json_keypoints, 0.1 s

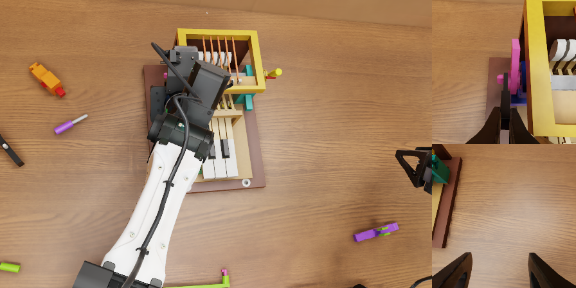R 296 -331 253, 60 22 -77, 15 -98 -16, 50. L 450 113 174, 68 5 -73, 6 -100 -1, 8. Camera 140 206 860, 27 -23 -93, -6 -97 23
{"right": {"points": [224.2, -357.1, 346.1, 290.5, -297.3, 258.7, 300.8, -365.2, 247.7]}, "left": {"points": [368.0, 107.9, 261.5, 450.7, 99.6, 173.9, 449.2, 127.3, 174.2]}}

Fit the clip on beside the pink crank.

{"right": {"points": [224.1, -357.1, 346.1, 290.3, -297.3, 258.5, 300.6, -365.7, 247.6]}, "left": {"points": [367.5, 108.2, 260.5, 448.7, 104.3, 171.7, 447.5, 124.3, 172.0]}}
